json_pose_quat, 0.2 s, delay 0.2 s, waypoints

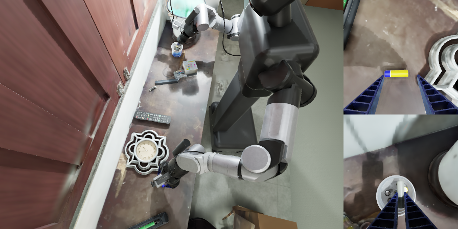R 350 -361 88, 48 -24 -84, -46 -89 -1, 13. L 432 511 32, 49 31 -81, 55 -83 1, 65. Camera 381 541 964, 1 -39 -92, -100 -1 0
{"right": {"position": [0.350, -0.361, 0.088], "rotation": [0.063, 0.932, -0.228, 0.274], "gripper": 0.013}, "left": {"position": [0.432, 0.511, 0.032], "rotation": [0.084, -0.912, -0.275, -0.294], "gripper": 0.065}}

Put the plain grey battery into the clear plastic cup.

{"right": {"position": [0.349, -0.364, 0.075], "rotation": [0.064, 0.933, -0.230, 0.271], "gripper": 0.018}, "left": {"position": [0.434, 0.522, 0.012], "rotation": [0.091, -0.910, -0.280, -0.293], "gripper": 0.038}}
